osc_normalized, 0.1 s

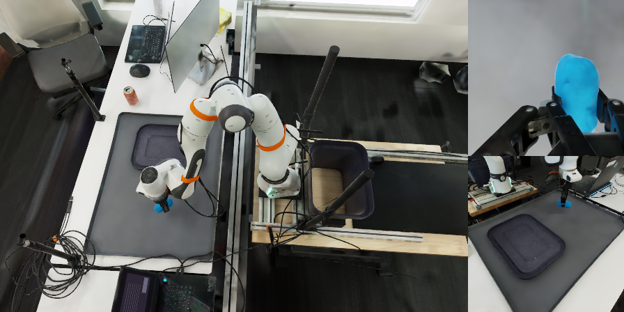R 513 181 75, 1 3 -100, -54 84 2, 36. Camera 162 598 1485, 2 -45 -89, -100 -7 1

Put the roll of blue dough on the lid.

[-0.001, 0.000, -0.004, 0.000, 0.000, 0.000, 1.00]
